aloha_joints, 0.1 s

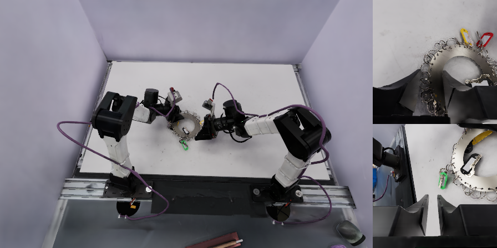R joints 34 101 41 24 -51 17, 222 20 84, -2 93 -35, 70 -24 -67, 19. L joints -13 111 45 29 47 23, 375 104 34, 37 -83 -41, -89 -44 9, 42. Camera -186 41 880, 51 3 -86, 3 -100 -2
[-0.226, 1.940, 0.787, 0.507, 0.825, 0.402, 0.45, 0.602, 1.769, 0.722, 0.426, -0.894, 0.300, 0.20]

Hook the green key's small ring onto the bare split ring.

[-0.228, 1.940, 0.783, 0.501, 0.809, 0.405, 0.34, 0.595, 1.738, 0.711, 0.368, -0.938, 0.280, 0.19]
